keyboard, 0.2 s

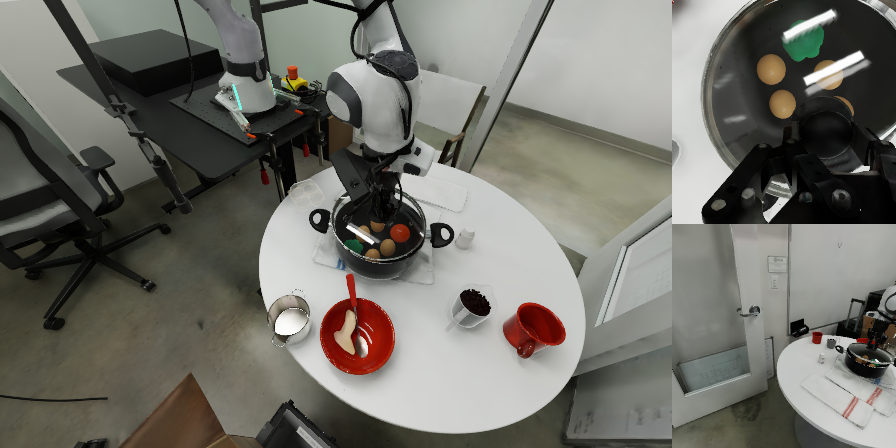R 114 461 457, 7 99 11, -34 -8 94, 46. Camera 631, 1 75 66, 100 -1 0

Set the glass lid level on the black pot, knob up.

> f3 k1 j1 x40
